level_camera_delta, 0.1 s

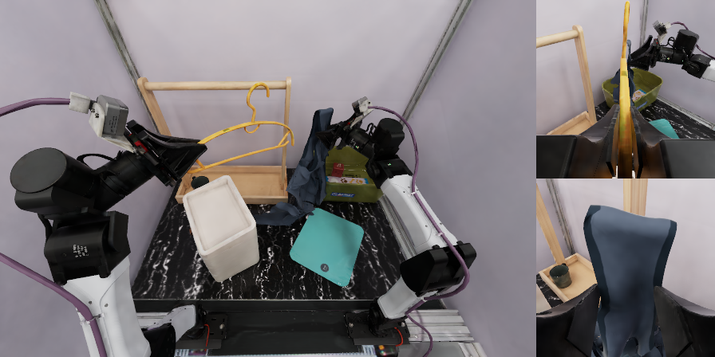R 188 394 595, -66 -12 74, 75 -1 67, 56. L -140 244 320, 71 -21 67, 68 -3 -73, 11. Camera 869, -1 73 69, 100 1 0

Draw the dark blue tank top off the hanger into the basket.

R500500500500500500482 L501503501501499500489
